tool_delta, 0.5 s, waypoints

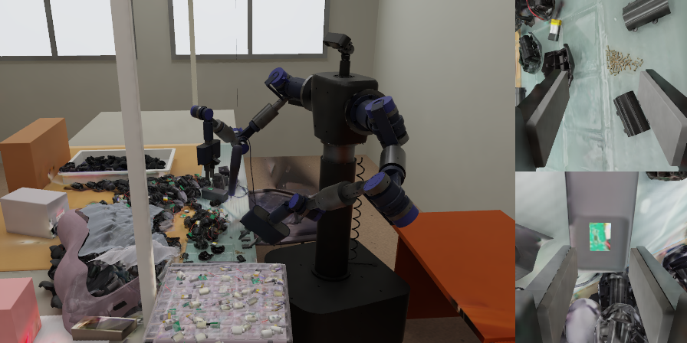R -232 779 2064, 0 100 -1, -46 -1 -89, 29. L -41 821 1501, -54 71 45, 79 62 -3, 41. Camera 892, 0 34 94, 100 0 0

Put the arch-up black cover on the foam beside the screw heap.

R500499502500501500501 L464495501453481419501
